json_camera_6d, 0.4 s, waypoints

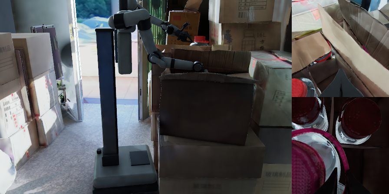R 445 15 1678, 47 87 14, -20 26 -94, 12. L 341 -422 1932, 73 57 -37, -60 28 -75, 0. Base. Camera 1370, 0 -94 -34
{"right": {"position": [0.445, 0.015, 1.678], "rotation": [0.859, -0.418, -0.297, -0.200, 0.260, -0.945], "gripper": 0.012}, "left": {"position": [0.341, -0.422, 1.932], "rotation": [0.329, -0.772, -0.544, -0.596, 0.277, -0.754], "gripper": 0.000}, "base": [0.000, 0.000, 0.000]}

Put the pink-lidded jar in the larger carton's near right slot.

{"right": {"position": [0.454, 0.002, 1.681], "rotation": [0.848, -0.434, -0.304, -0.193, 0.281, -0.940], "gripper": 0.010}, "left": {"position": [0.341, -0.422, 1.932], "rotation": [0.330, -0.772, -0.543, -0.595, 0.277, -0.754], "gripper": 0.000}, "base": [0.000, 0.000, -0.001]}
